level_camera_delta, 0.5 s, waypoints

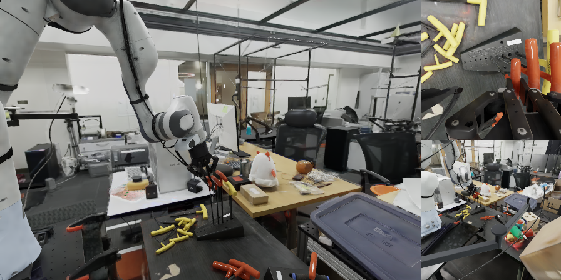R -17 322 781, 26 96 11, 94 -28 18, 13. Camera 570, 0 20 98, 100 2 0

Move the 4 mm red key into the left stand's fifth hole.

R503500501499500500487
